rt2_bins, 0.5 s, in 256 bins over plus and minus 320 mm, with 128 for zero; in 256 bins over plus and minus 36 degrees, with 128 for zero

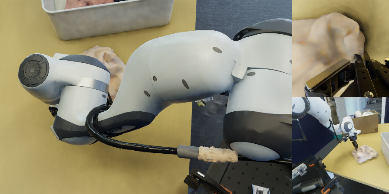R 729 108 20, 1 -23 -97, 47 86 -20, 8. Camera 352 368 1006, 21 -35 -91, -86 -52 0

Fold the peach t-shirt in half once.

0 126 122 145 154 117 130 255
